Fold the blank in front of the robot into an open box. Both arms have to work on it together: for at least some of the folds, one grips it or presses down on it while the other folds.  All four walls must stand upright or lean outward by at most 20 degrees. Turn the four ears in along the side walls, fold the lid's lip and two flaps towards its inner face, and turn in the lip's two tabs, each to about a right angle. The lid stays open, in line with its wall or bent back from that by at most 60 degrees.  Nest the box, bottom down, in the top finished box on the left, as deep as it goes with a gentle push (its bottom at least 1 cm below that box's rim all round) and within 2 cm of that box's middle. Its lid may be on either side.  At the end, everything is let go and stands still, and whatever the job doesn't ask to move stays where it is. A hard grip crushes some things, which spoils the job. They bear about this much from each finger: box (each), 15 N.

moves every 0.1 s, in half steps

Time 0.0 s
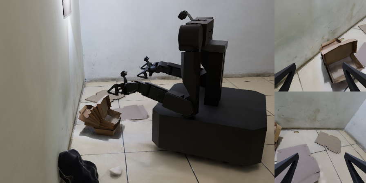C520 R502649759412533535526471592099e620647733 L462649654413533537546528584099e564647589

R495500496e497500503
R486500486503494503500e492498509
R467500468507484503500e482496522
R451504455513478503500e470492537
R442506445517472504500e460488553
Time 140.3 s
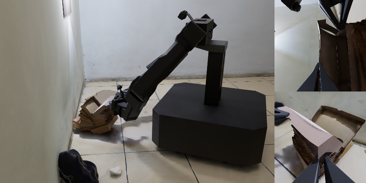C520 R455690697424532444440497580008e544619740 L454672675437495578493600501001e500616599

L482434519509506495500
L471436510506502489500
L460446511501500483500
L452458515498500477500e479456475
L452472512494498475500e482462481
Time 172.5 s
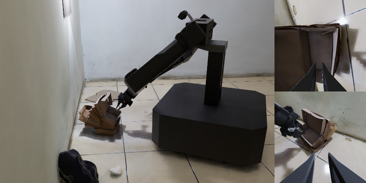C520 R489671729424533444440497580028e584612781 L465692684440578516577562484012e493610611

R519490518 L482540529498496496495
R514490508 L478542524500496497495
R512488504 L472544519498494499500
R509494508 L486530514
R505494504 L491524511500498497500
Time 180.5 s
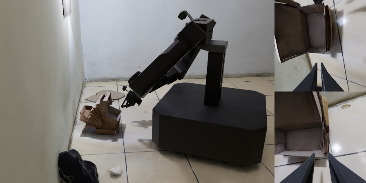C520 R472696704422561486503525597028e569635746 L480679663438576521575565486007e498607584

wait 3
R492512514504502498500
R483522527507504495500
R476524527507502495500
R464514522504498498500
R461504507503496500495
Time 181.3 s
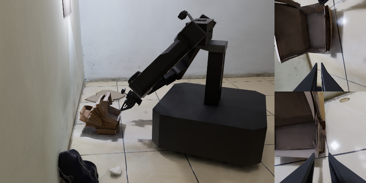C520 R470703706425565488504523597028e566634743 L480679663438576521575565486007e498607584

R467502499500496500495
R478500495
R479500504
R475498508
R475502508
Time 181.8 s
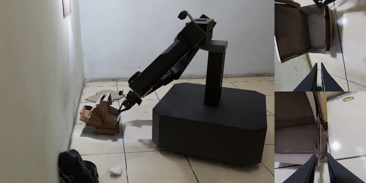C520 R467705704425565486502524597024e562633740 L480679663438576521575565486007e498607584

R482500509
R487494503502498501491
R488490496499494504491
R489490501499496504491
R491492508
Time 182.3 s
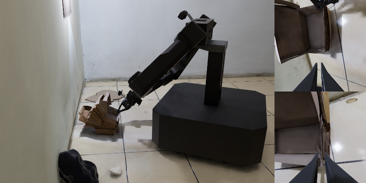C520 R465705703425563483500526597013e560633739 L480679663438576521575565486007e498607584

R490492510
R491492508
R491492508
R491492508
R490492510
R492494507
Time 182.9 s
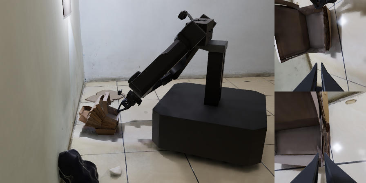C520 R464704704424563483500526597012e560632739 L480679663438576521575565486007e498607584

R495496503
hold
hold
hold
hold
hold
hold
R502500501
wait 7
R499500502
hold
R500500503
hold
hold
hold
hold
R499500502500500500506
R499500502500500500506
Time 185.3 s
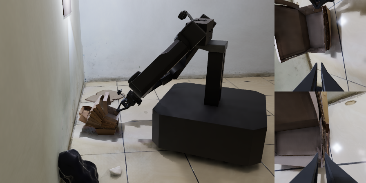C520 R464704704424563483500525597015e559632740 L480679663438576521575565486007e498607584

hold
hold
hold
hold
R500500497500500500491
R500500497500500500491
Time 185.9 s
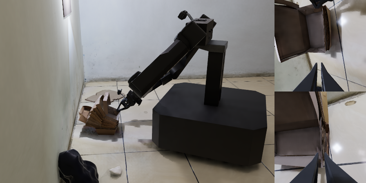C520 R464704704424563483499525597010e559632740 L480679663438576521575565486007e498607584

R501502498500500500495
hold
hold
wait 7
R502502501500502500510
R502502501500502500510
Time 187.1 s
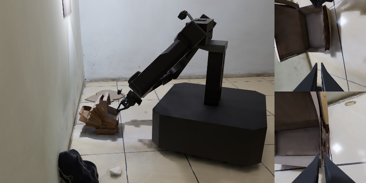C520 R464704705424563483500525597012e559632740 L480679663438576521575565486007e498607584

R501502498500500500507
R498496496
R498496496
R498498496
R498498496500500500490
R500498497500500500490
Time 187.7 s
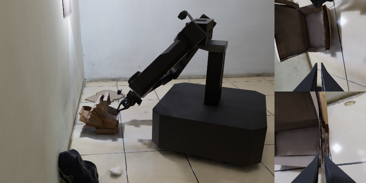C520 R464704704424563483500525597007e559632740 L480679663438576521575565486007e498607584

hold
hold
hold
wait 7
R501500496
R503498490497500500500
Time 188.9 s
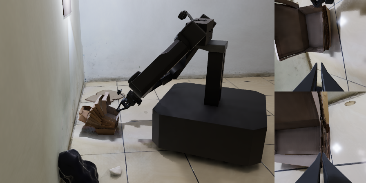C520 R464704704424563484500525597004e559632740 L480679663438576521575565486007e498607584

R505496484
R506496479494498501500
R510498475494500501500
R511500473
R512500469494502501500
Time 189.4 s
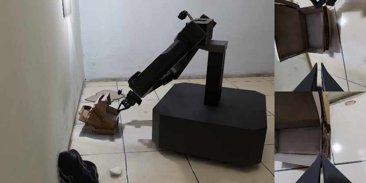C520 R465703703424563484501525597003e560633739 L480679663438576521575565486007e498607584

R511500468493502502500
R512500469494504501500
R514500467496506499500
R512500466494506501500
R512500463494506501500
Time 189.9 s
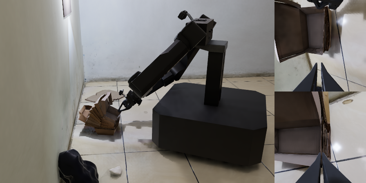C520 R467703702423563489507525596003e562635738 L480679663438576521575565486007e498607584

R515500463496508499500
R510500465494504501500
R510500472494504501500
R508502483498508499500
R507502485500506500500
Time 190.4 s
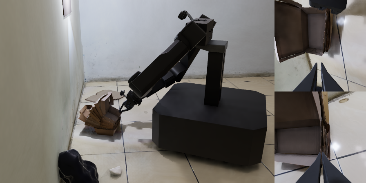C520 R468704700423563495513524596003e564636735 L480679663438576521575565486007e498607584

R506502489500504500500
R506502489
R504502488
R504502485
R504502485
R504502485
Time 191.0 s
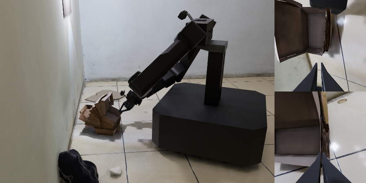C520 R468704701423563496515523596003e564637735 L480679663438576521575565486007e498607584

R504502485
R504502485
R503502487
R503502490
R502500494
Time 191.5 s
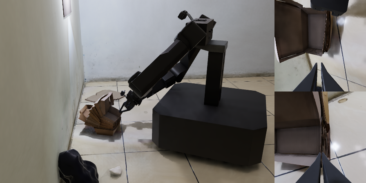C520 R469704700422563496515524596003e564637734 L480679663438576521575565486007e498607584

hold
hold
hold
hold
hold
R498500499500500500517
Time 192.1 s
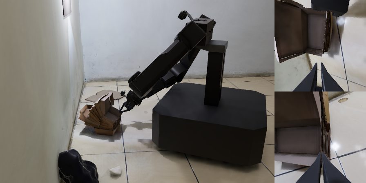C520 R469704699423563496515524596006e565637734 L480679663438576521575565486007e498607584

R498500499500500500517
R499498502500500500511
R499500504
R497498503
R499500504
R499498504
R499496504
R498490499497500503500
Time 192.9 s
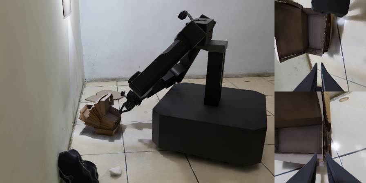C520 R469704698423563495515525596019e565637734 L480679663438576521575565486007e498607584

R507476495496498505500
R517468495495496506500
R516478500498498506505e517500524 Le502502501
R525472504499498504505
R532458505
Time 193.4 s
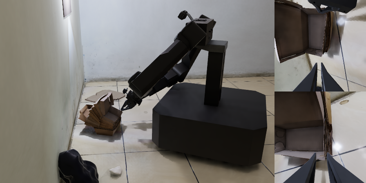C520 R473698698421561493513528595023e569638739 L480679663438576521575565486007e498607584

R535450523501498506507
R535462526500498503507
R531474528
R520478524502500501500
R516484521
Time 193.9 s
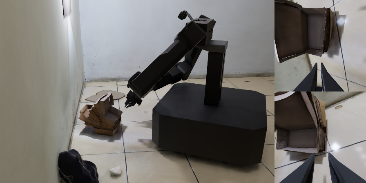C520 R479690705420560493512527595029e577637748 L481679663438576521575565486007e498607584

R516490518503502500500
R516496521
R512496517
R510496516501500498500
R512496517
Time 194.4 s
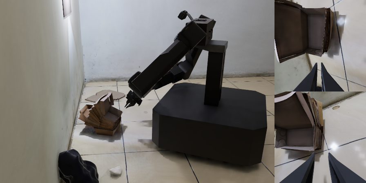C520 R482689708421561494513526596029e579637751 L481679663438576521575565486007e498607584

R509496515501502498500
R510502510501502496500
R508506506
R503504505
R505504507
R505504507
R505504507
R505504507
R503502505
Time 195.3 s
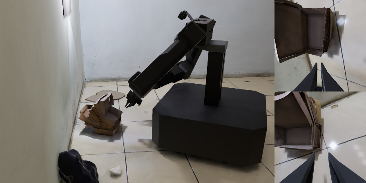C520 R483689709422562495514525596029e580636752 L481679663438576521575565486007e498607584

R503502505
hold
hold
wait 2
L500498500502498501532
L500500500500498500532
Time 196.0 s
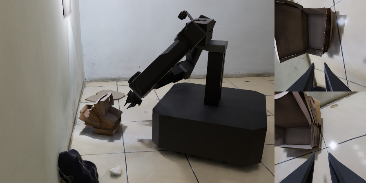C520 R483690709422563495514525596029e580636752 L481679663438576521575565486028e498607584

L502500501500500500520
hold
hold
hold
hold
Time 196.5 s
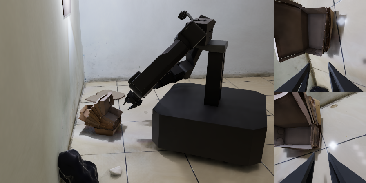C520 R483690709422563495514525596029e580636752 L481679663438576521575565486039e498607584

hold
hold
hold
hold
hold
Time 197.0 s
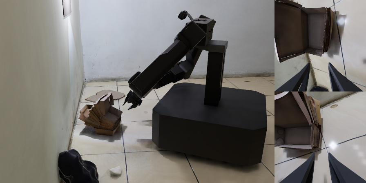C520 R483690709422563495514525596029e580636752 L481679663438576521575565486039e498607584

hold
hold
hold
hold
hold
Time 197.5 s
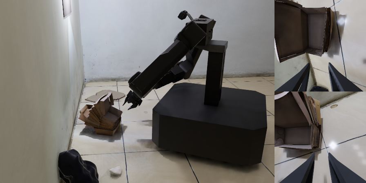C520 R483690709422563495514525596029e580636752 L481679663438576521575565486039e498607584

done
